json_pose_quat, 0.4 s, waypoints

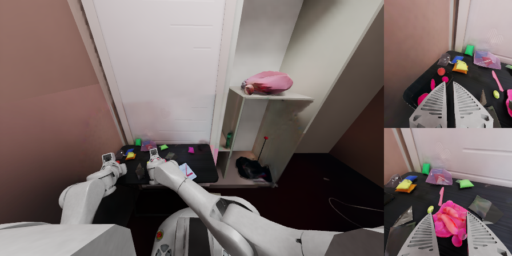R 428 286 34, 72 31 -62, 39 -92 -1, 83. L 352 486 78, 71 41 -57, 50 -87 0, 16. Base. Camera -123 28 633, 87 1 -50, 1 -100 0
{"right": {"position": [0.428, 0.286, 0.034], "rotation": [0.091, -0.882, -0.179, -0.426], "gripper": 0.083}, "left": {"position": [0.352, 0.486, 0.078], "rotation": [0.118, -0.857, -0.231, -0.446], "gripper": 0.016}, "base": [0.000, 0.000, 0.000]}

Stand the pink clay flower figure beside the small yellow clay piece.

{"right": {"position": [0.435, 0.283, 0.023], "rotation": [0.084, -0.883, -0.177, -0.427], "gripper": 0.082}, "left": {"position": [0.352, 0.487, 0.078], "rotation": [0.119, -0.859, -0.225, -0.444], "gripper": 0.018}, "base": [0.000, 0.000, 0.001]}
